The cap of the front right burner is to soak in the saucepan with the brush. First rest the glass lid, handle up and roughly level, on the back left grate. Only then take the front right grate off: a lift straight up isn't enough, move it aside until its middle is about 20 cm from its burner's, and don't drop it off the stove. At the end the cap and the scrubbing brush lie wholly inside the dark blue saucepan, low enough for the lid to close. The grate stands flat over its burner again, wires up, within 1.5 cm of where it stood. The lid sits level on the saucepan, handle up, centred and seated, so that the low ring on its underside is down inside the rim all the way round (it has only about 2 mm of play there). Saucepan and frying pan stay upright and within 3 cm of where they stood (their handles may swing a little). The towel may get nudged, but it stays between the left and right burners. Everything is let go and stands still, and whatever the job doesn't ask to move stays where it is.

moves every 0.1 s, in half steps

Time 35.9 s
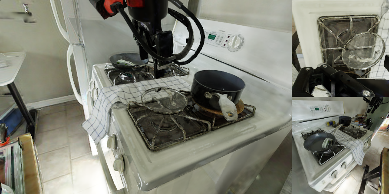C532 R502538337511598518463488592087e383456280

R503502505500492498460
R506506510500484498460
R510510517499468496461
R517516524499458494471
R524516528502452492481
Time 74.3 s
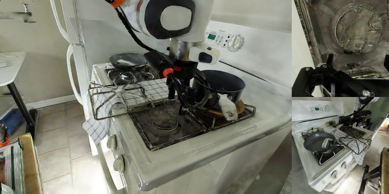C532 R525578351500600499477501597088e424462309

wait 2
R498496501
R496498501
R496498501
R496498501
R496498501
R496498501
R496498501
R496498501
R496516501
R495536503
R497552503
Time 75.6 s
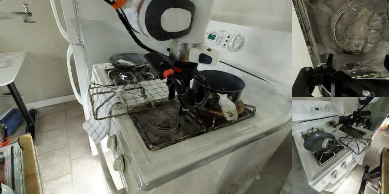C532 R525579352500600500477501597088e424462310

R500562502
R502560500
R500554498
R500544498
R499534498
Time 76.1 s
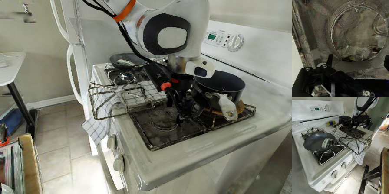C532 R525588353500600499477501597088e427464313

R499530496
R499524496
R495518495
R489514493
R489510495
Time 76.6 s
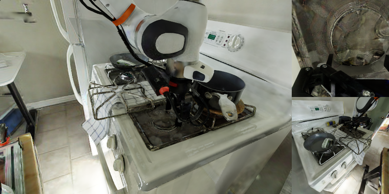C532 R524590352500600499477501597088e427464314

R491508496
R493506496
R495504497
R495504495
R495502495
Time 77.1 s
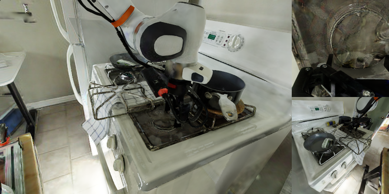C532 R523591352500600499477501597088e427464314

R495500497
R497498497
R499496498
R500496498
hold
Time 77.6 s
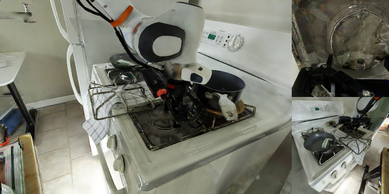C532 R523591352500600500477500597088e427464313

hold
hold
hold
R500502498500500500460
R500502498500500500460
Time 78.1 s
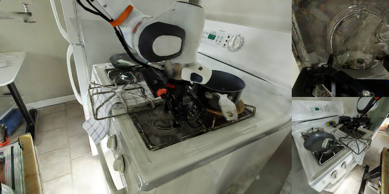C532 R523591352500600500477500597086e427464313

R500502498500500500460
R500502498500500500460
R500502498500500500460
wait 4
R500482498
R500460498
R500422502502500492490
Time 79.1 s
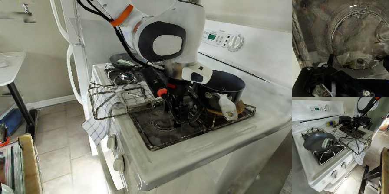C532 R523590352501600500477500597086e426463312

R499386506503500486490
R492354508505502481490
R484338508505504477490
R477332509507504477490
R473334508508504475490
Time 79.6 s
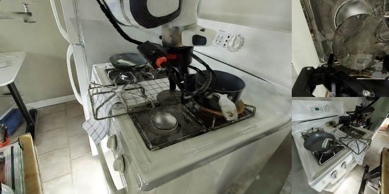C532 R526565353517598503475501597085e415458301

R495346513508504475490
R516356518508504475490
R542396524507506481490
R567432528504506484490
R587458533501506488490
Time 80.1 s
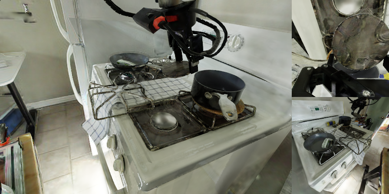C532 R530543356531595509475499597085e408456294

R602480536500506490490
R617494538500506490490
R622502539500506492490
R626506542502504492490
R625504544501502494490
